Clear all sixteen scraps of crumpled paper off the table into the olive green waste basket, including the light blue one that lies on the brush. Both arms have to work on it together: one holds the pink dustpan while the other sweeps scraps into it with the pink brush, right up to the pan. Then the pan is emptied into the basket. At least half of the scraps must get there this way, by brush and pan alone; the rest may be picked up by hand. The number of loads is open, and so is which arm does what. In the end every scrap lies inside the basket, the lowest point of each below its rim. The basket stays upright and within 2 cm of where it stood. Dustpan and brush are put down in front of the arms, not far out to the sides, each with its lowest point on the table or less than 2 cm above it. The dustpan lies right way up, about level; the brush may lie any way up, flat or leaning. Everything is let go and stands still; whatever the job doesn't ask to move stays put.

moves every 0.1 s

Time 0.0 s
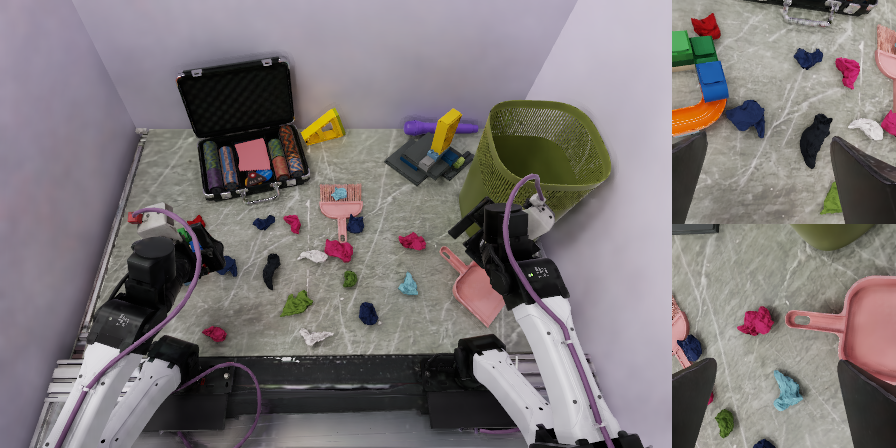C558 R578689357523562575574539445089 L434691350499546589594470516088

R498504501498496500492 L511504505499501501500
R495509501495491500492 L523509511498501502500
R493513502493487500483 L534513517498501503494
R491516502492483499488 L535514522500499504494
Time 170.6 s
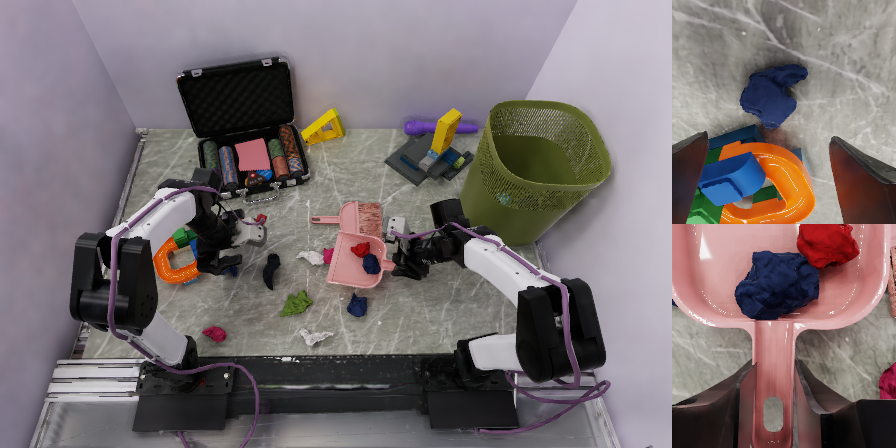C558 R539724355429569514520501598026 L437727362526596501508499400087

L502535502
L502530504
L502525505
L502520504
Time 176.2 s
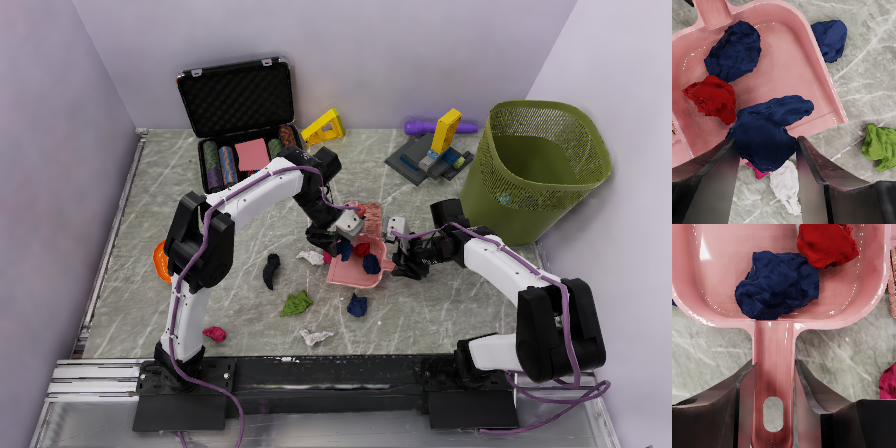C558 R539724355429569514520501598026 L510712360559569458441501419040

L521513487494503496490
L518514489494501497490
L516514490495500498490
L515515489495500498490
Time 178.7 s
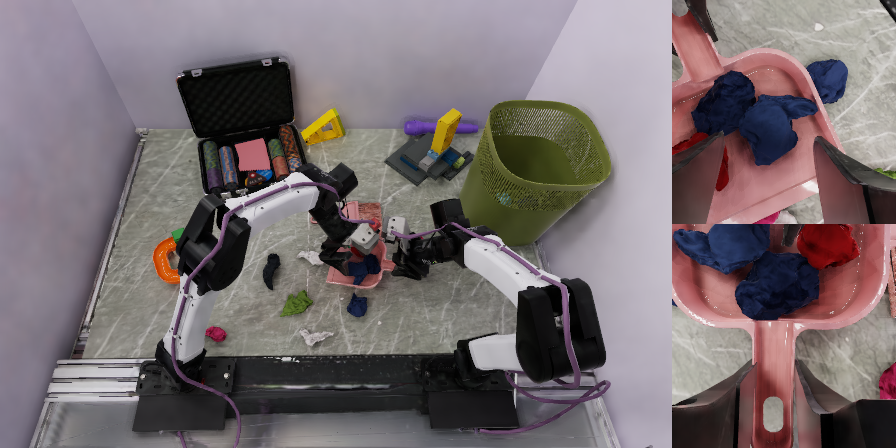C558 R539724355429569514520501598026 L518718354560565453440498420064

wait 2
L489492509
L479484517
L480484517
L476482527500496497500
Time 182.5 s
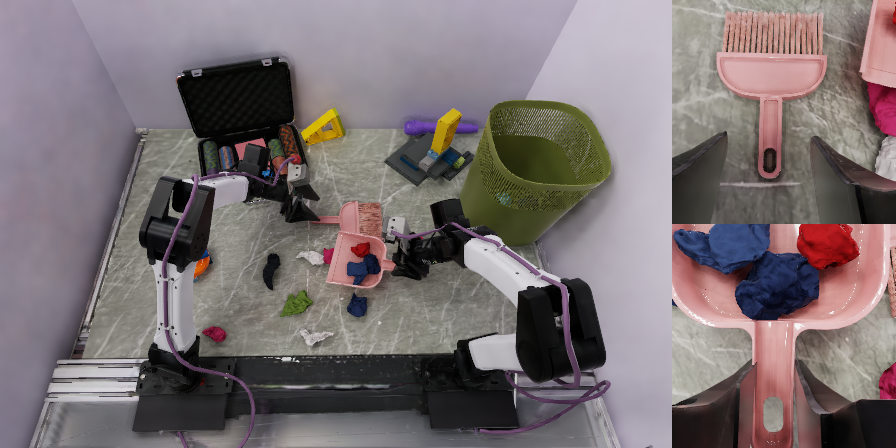C558 R539724355429569514520501598026 L494724398595532501502499400060

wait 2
R505488506500505502490 L503507501
R510476511501509503490 L505514502501501500500
R515464517501513505490 L507520503
R517453521502515506490 L507523503501500500500
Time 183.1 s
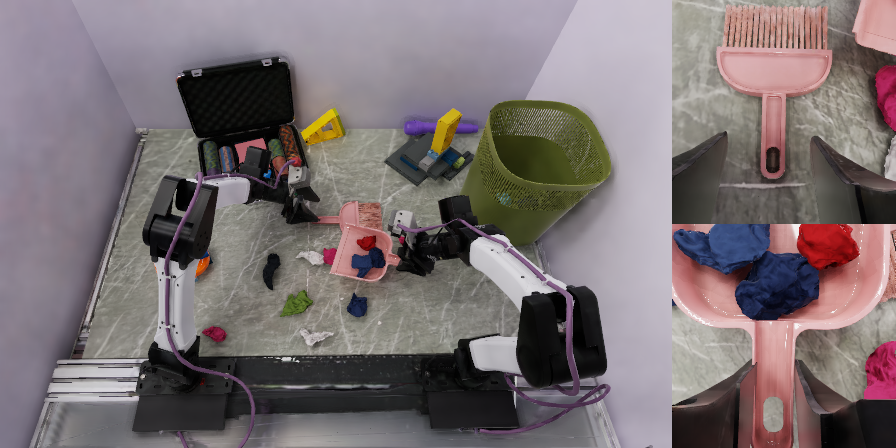C558 R542720359429567521528499596026 L494727399595532501502498400060

R516450520502516507490 L507521504503500499500
R515453516500516507490 L508517503503500499500
R515455513499516508490 L509516502
R515455514499516508490 L510516500
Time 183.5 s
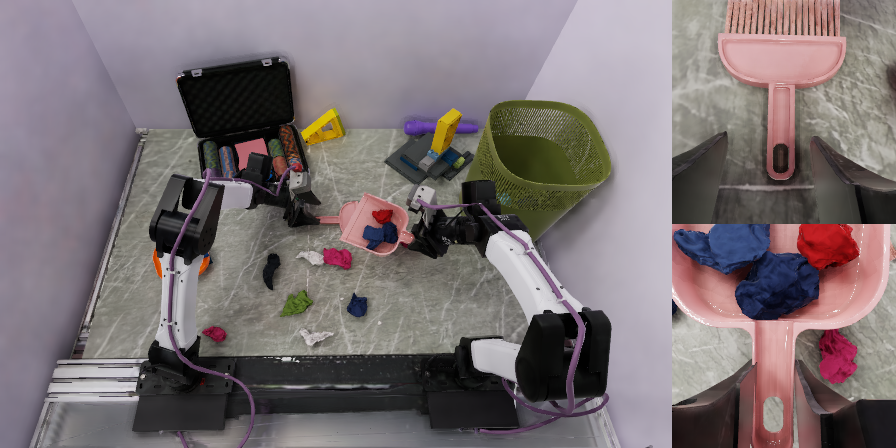C558 R548706366431563536544497590026 L495733401595531502502500400060

R517454515499516508490 L511515498
R517453514500516507490 L511514496
R517453514500516507490 L510513496
R518453512500516506490 L508511496500501502500
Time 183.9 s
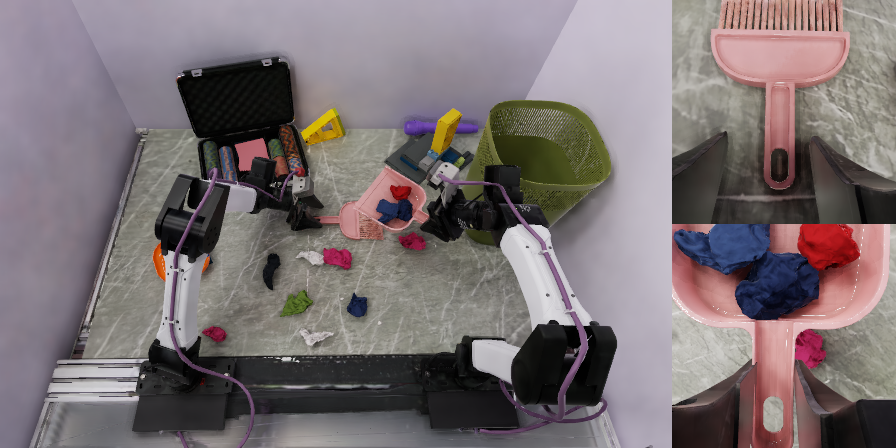C558 R554694371434558548558498582026 L497736400595530502502500400060

R520453512500517506490 L507511496499500502500
R522454511500518505490 L506510496
R523455511501518504490 L505508497
R524455511501519503490 L505508497
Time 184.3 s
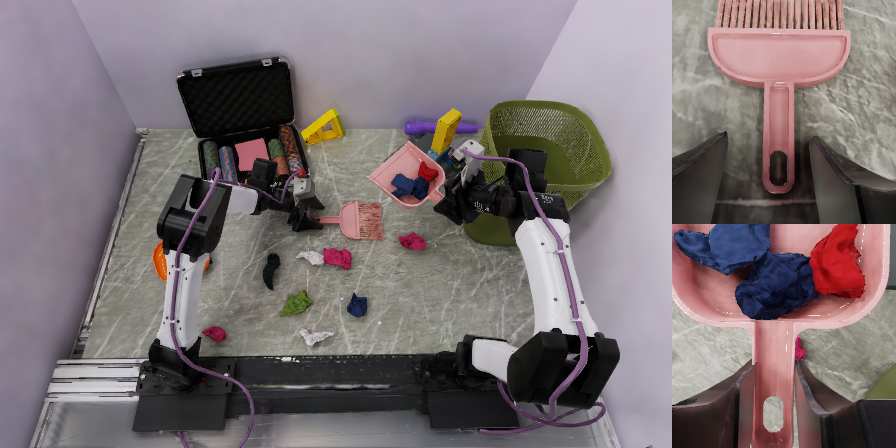C558 R559682375438554557568500573026 L497737400595530501502500400060

R526455512501520502490 L504507496
R528456513501521501490 L504507496499500503500
R529457513500521501490 L504508496498500503500
R530460514499521501490 L504508496498500503500
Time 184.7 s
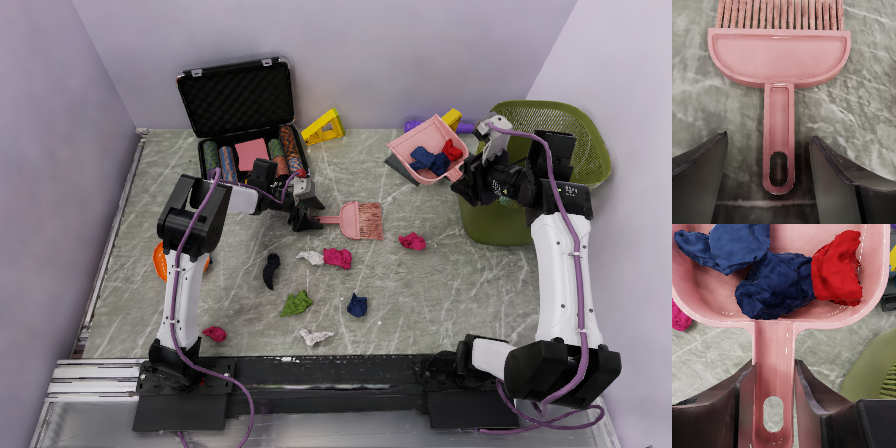C558 R566666379448550569580499560026 L498737400595530501501500400060

R534466516499522501490 L503507496498500503460
R539470517499523501490 L502507498499499503460
R539475516499522501490 L499507499498499503460
R543481517498522500490 L497507501499498503478
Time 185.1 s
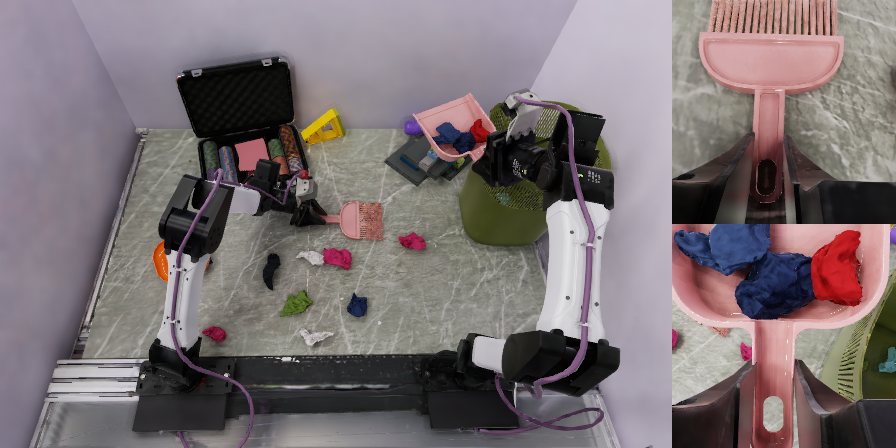C558 R575657383461549578589501545026 L499737399595530500500500400021

R546487518498522500490 L497507501499498503479
R550491518498522499490 L497507501499498503479
R552493519498522499490 L497507501499498503479
R553492519499521499490 L497507501499498503490
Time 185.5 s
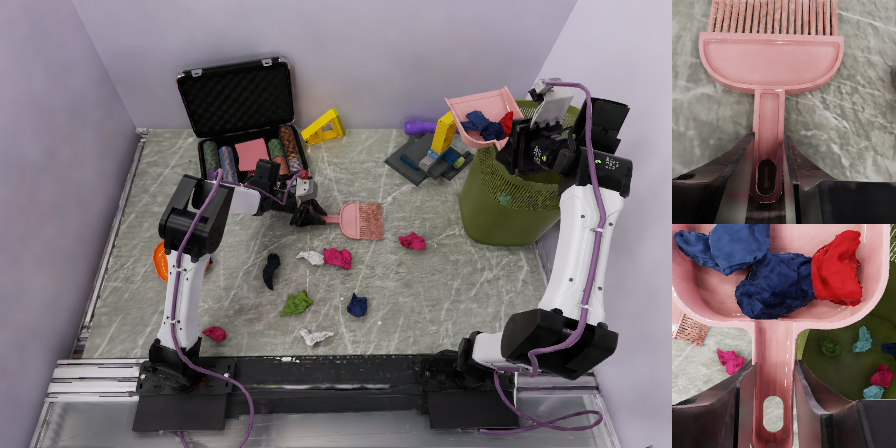C558 R588655388474551582596503528026 L499737399595530500500500400021

R553491519500521498490 L497507501499498503490
R553491518500521498490 L497507501499498503490
R551490518500521498490 L497507501499498503490
R538490514499525514490 L497507501498498503490
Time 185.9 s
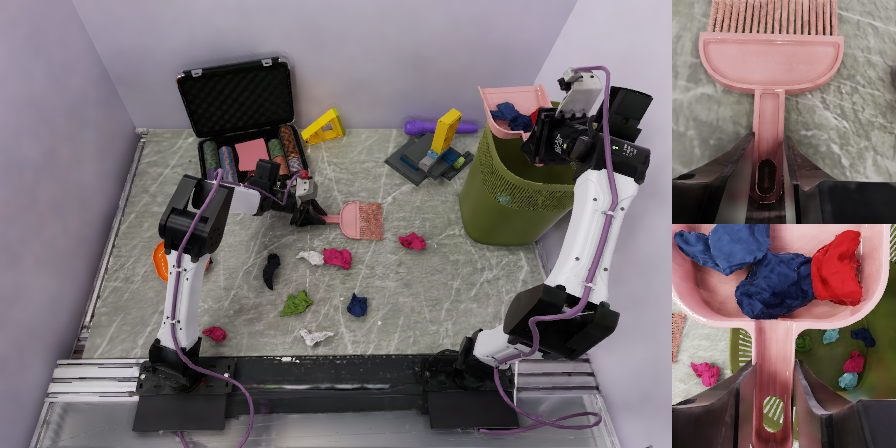C558 R602654393488553584599504512026 L499737399595530500500500400021

R525492508498530530490 L497507501499498503490
R514493504497535544490 L497496501499498503490
R508492503498537552490 L497485501499498504490
R505491504498536554490 L495470500499498505490
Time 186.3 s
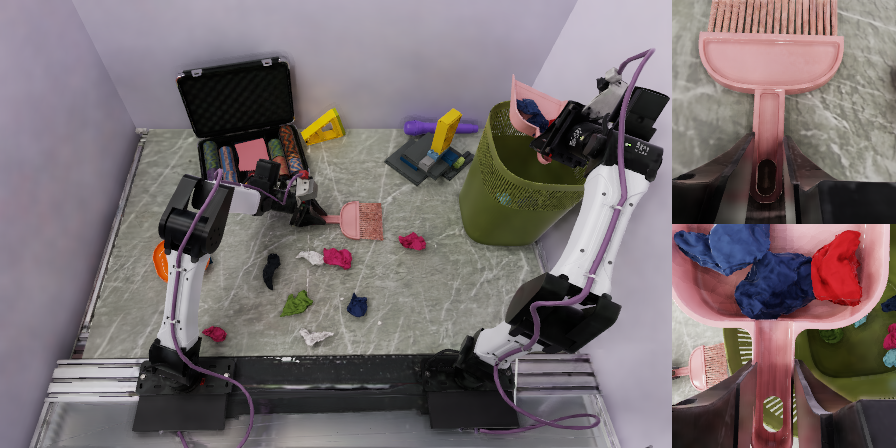C558 R606654393494553584590539481026 L499737399595530500500499400021

R503492505499535554490 L493456500499498507490
R502494506500528543490 L494453501500498506490
R501497506500525541490 L487447498503499506490
R501495506500525539490 L481442495506500505490
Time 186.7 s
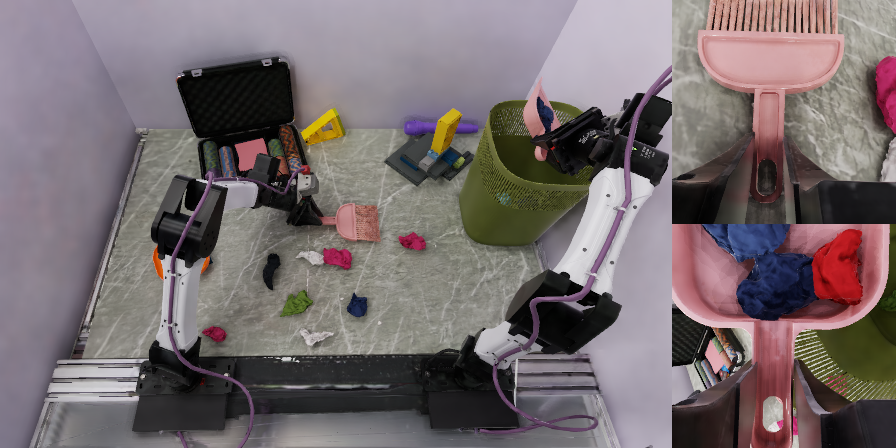C558 R606655393494555584556571458026 L496733395592539498502491400021

R503492505501525537490 L476440493508501505490
R504489505502525536490 L470437492509501506490
R503488504503524535490 L465441491509501506490
R503486503503525535490 L460444490508500507490
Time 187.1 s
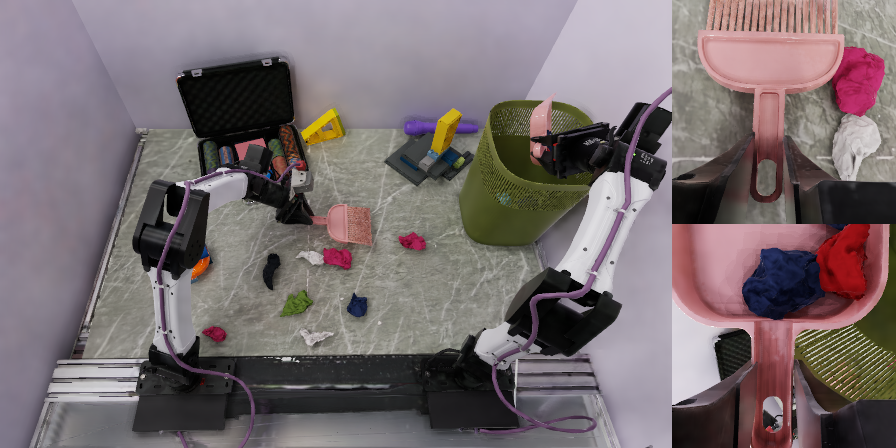C558 R606656394494556583517582446026 L489723389588547497501491400021

R503485502504520526490 L468452494508500505490
R504484503504520526490 L469453491508500505490
R504486503504521527490 L469452489508501506490
R505488503503523531490 L464449487508500507490
